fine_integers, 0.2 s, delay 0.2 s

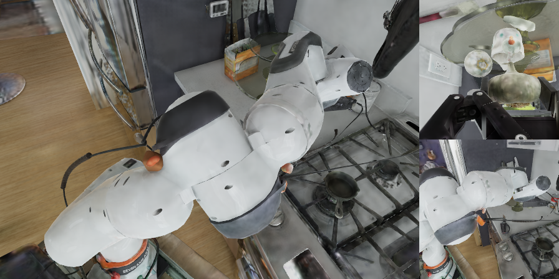R 716 -105 198, 58 56 -59, -70 71 0, 57. Camera -89 -359 779, 52 41 -75, 62 -78 0
71551,-10507,19828,-8467,20711,4261,5695

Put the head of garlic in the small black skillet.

70659,-10790,20462,-8635,20602,4457,1699
